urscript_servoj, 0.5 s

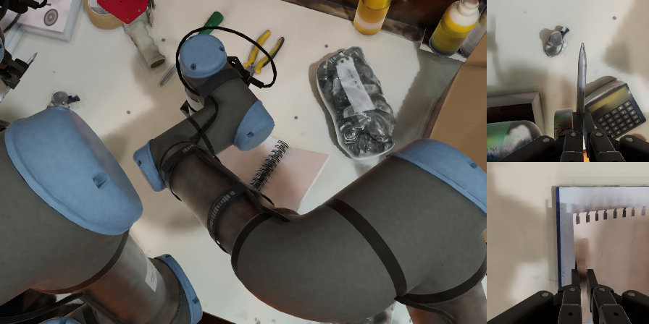R joints -34 -134 -87 -49 90 67, 496 242 86, 0 0 -100, -20 -98 0, 8. L joints -36 -96 -111 -63 90 59, 393 580 278, 0 0 -100, -10 -100 0, 4. Camera 70 14 1135, 35 13 -93, 35 -94 0
servoj([-0.5942, -2.3394, -1.5109, -0.8563, 1.5706, 1.1696]) # right
rq_move(230) # right
servoj([-0.6289, -1.6721, -1.9395, -1.1017, 1.5726, 1.0272]) # left
rq_move(242) # left

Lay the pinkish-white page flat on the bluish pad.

servoj([-0.5786, -2.4435, -1.4398, -0.8235, 1.5705, 1.1844]) # right
rq_move(254) # right
rq_move(255) # left
